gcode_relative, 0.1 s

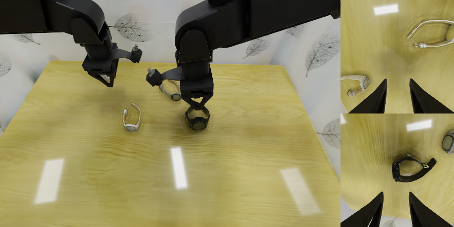R 443 -44 123, -15 -18 -97, 99 -5 -14, 38. L 542 207 98, -6 4 -100, -100 0 6, 35. Base. Camera 219 24 443, 51 1 -86, 0 -100 -1

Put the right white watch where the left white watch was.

T1 G91 G1 X-2.4 Y-1.1 Z-0.8 A-0.2 B0.2 C0.3 S39.9
T2 G91 G1 X0.0 Y0.0 Z0.0 A0.0 B0.0 C0.0 S35.3
